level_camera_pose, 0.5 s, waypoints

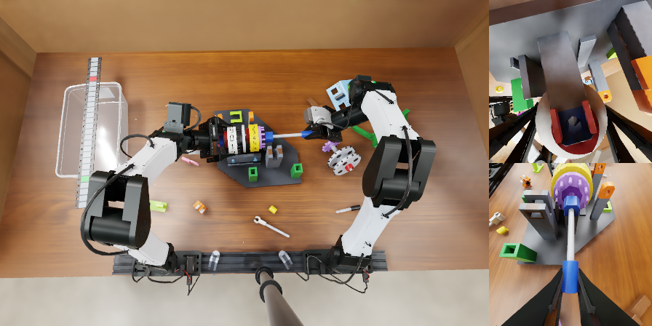R 193 792 347, -69 72 -6, -7 1 100, 20. L -48 791 325, 81 55 20, -6 -25 96, 84. Camera 894, -1 95 30, 100 1 0
R548698337431572494493501600020 L488698331581555520494475596084

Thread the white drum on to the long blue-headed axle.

R548698337431572494492502600015 L488698332580556522493472596044
